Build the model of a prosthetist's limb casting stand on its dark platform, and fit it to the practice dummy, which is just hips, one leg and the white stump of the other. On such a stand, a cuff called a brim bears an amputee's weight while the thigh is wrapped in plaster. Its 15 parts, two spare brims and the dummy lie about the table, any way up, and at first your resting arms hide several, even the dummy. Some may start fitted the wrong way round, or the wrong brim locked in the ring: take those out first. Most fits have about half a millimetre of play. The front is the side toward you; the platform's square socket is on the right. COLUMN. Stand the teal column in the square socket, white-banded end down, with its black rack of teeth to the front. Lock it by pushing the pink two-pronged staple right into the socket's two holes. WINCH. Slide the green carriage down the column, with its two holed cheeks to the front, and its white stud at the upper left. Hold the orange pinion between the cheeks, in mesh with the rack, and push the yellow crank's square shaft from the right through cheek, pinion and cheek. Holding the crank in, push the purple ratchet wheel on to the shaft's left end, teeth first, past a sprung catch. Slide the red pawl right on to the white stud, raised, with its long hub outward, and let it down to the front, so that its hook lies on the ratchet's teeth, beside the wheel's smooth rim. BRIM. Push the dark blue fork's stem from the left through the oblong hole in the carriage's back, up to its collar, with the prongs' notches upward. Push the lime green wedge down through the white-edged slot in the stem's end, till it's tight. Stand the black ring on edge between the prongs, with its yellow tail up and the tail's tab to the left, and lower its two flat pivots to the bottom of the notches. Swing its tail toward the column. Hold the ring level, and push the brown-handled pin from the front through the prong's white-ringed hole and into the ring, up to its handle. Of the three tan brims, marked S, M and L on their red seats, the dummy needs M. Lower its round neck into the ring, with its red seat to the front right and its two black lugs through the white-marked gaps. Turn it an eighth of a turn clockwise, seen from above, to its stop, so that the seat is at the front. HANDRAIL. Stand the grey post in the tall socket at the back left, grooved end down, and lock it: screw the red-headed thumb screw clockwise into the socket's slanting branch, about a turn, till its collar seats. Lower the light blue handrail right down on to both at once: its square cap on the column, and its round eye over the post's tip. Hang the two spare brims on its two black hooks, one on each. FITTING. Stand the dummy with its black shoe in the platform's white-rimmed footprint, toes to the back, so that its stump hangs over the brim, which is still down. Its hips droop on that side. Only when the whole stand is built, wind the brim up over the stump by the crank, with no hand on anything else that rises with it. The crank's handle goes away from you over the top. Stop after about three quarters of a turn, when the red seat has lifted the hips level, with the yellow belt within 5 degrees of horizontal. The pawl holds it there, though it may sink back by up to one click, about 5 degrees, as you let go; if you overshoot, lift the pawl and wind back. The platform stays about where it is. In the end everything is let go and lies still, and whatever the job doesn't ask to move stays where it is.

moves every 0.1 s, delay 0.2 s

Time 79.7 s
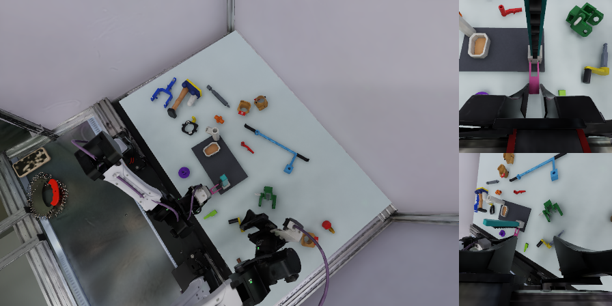C575 R529693251519560577573544448085 L481730274572551547555499417024

hold
L501501499
L501503498499501500490
L501502498
L501501498
hold
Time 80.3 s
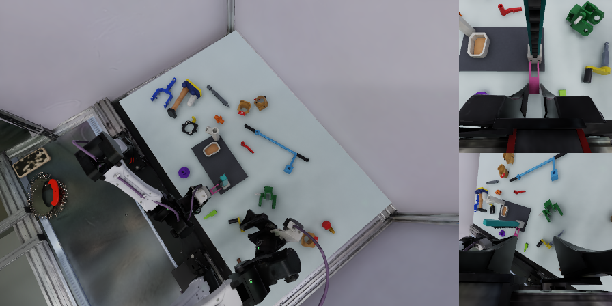C575 R529693251519560577573544448085 L481731273572551547555498417024

hold
hold
hold
L499501502
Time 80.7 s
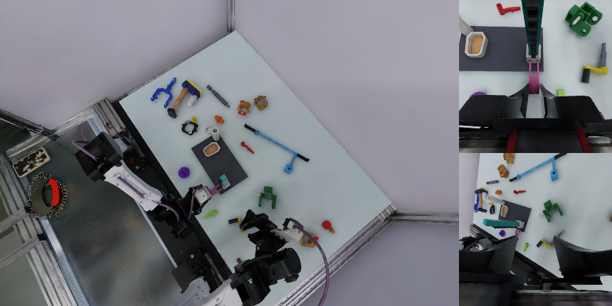C575 R529693251519560577573544448085 L482731273573551546555497417024

L499501502
L498501502
L498501502
L498501502
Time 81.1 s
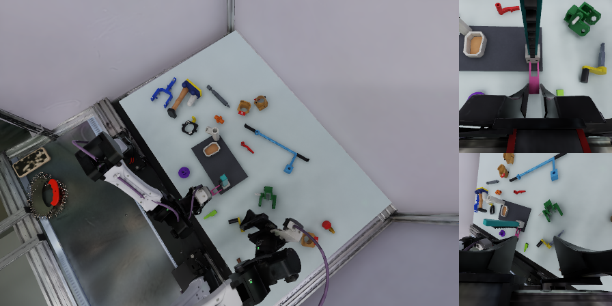C575 R529693251519560577573544448085 L482731272573551546555497416024

L498501502
L498501502
L498501502
hold
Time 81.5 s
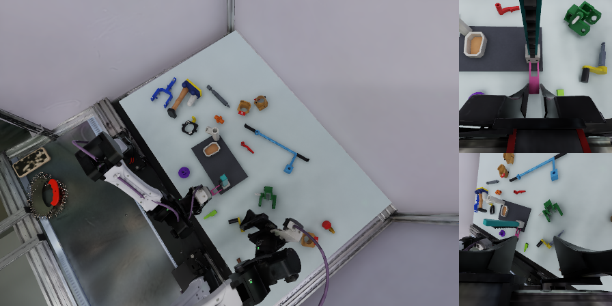C575 R529693251519560577573544448085 L482731273573551546555497416024

hold
hold
L501498500
L501497501
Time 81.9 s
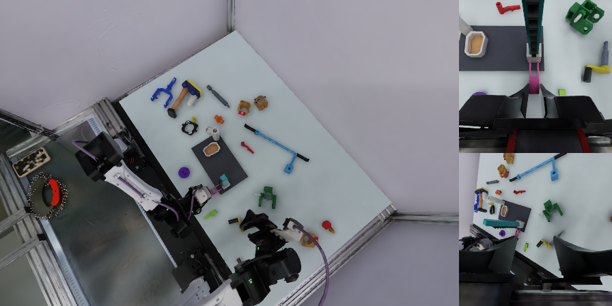C575 R529693251519560577573544448085 L481731273572551546555498416024

L502497502
L503497502
L504497502
L505497502
L506497503
L506497504
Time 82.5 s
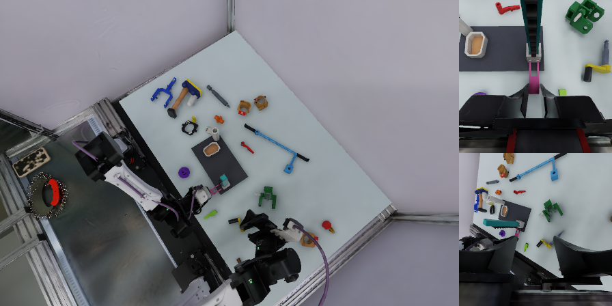C575 R529693251519560577573544448085 L481731273573551546554499416024

L505497505
L504497504
L504497503
L504496503
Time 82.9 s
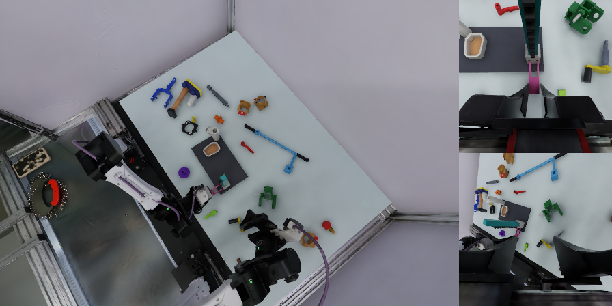C575 R529693251519560577573544448085 L482731273573551545553499415024

L504496503
L503496502
L502496501
L502496501
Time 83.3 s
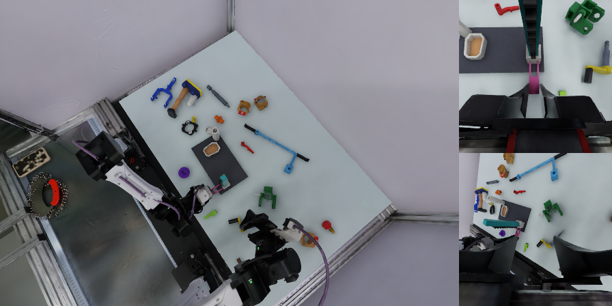C575 R529693251519560577573544448085 L482732274573552545554499416024

L502496501
L502496501
L502496501
L502497501
L502497502
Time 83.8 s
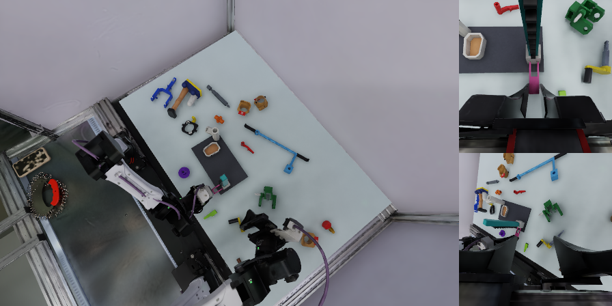C575 R529693251519560577573544448085 L482731274572552545554498416024

L502497501
L502497501
L501498501
L501498501
L501498501
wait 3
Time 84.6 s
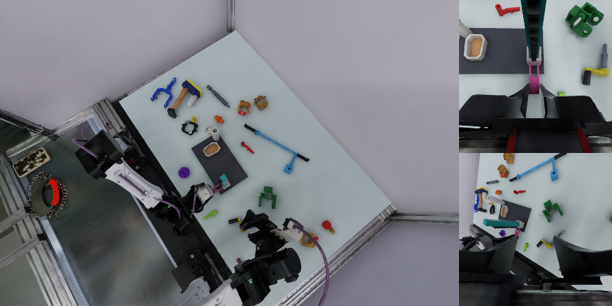C575 R529693251519560577573544448085 L483731274572552545554497416024

L502500501502500499490
L504500503
L505500504
L507500505
L510500506
L512500508
L512500508500498497490
